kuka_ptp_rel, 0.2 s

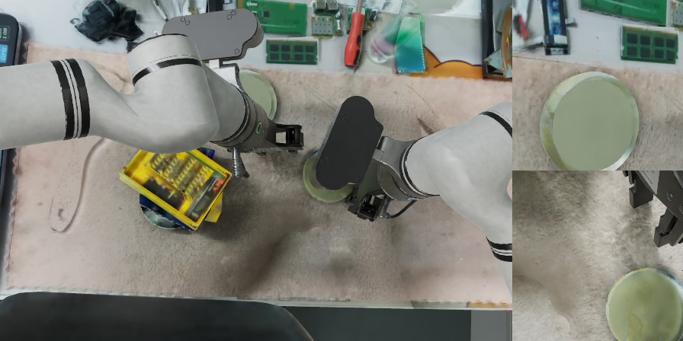R joints 17 100 -103 -105 -140 -105 142, 247 -258 17, 1 3 -100, 94 -34 0, 32. L joints -78 -115 143 59 105 50 -254, 292 -146 29, 3 -42 -91, 4 -91 42, 34. Camera 140 2 864, 14 -15 -98, 3 -99 15

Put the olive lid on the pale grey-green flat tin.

R: PTP_REL {A1 2.66, A2 0.71, A3 -0.61, A4 2.37, A5 1.27, A6 1.42, A7 -3.54}
R: GRIP(34.1)
L: PTP_REL {A1 -0.14, A2 0.09, A3 0.32, A4 0.00, A5 -0.31, A6 -0.22, A7 -0.07}
